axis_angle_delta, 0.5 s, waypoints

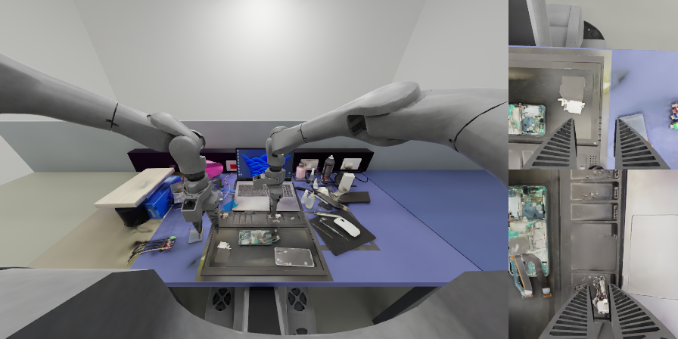R 265 -62 33, -7 -1 -100, 100 6 -7, 24. L 117 201 101, -1 0 -100, -4 100 0, 56. Base. Camera -237 26 573, 86 0 -51, 0 -100 0

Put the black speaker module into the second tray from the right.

right position: 0.2 -0.8 7.4; rotation: -0.03 -1.00 -0.05 4.1; gripper: 2.5
left rotation: 0.23 -0.02 -0.97 0.1; gripper: 5.7
base: 0.0 0.0 0.0
